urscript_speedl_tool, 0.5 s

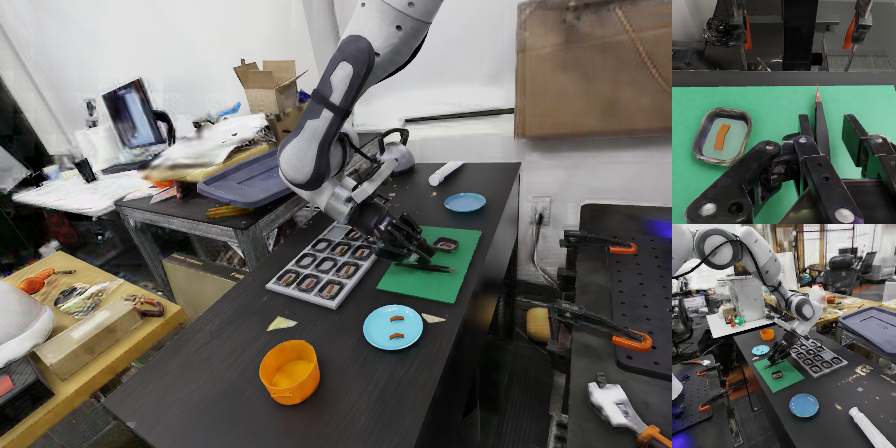R 90 412 571, 70 58 -41, -51 0 -86, 29. Camera 450, -10 47 88, 98 22 0

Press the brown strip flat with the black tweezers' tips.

speedl(in_tool([-0.010, 0.003, 0.016, 0.03, 0.00, -0.02]), a=5)
rq_move(170)
